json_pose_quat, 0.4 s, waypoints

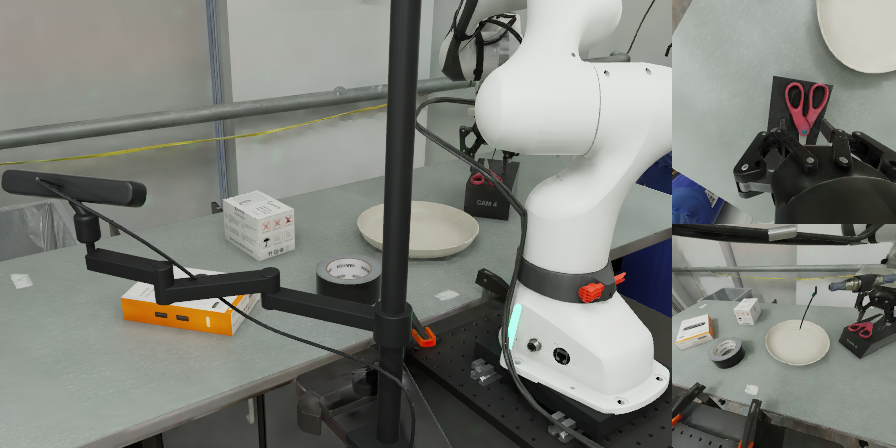R 526 -422 90, -3 1 -100, 70 71 -1, 62. Camera -486 691 601, 76 -51 -41, -56 -83 0
{"arm": {"position": [0.526, -0.422, 0.090], "rotation": [0.013, -0.378, -0.926, 0.002], "gripper": 0.062}}

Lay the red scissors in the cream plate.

{"arm": {"position": [0.532, -0.424, 0.091], "rotation": [0.002, -0.371, -0.929, 0.004], "gripper": 0.022}}
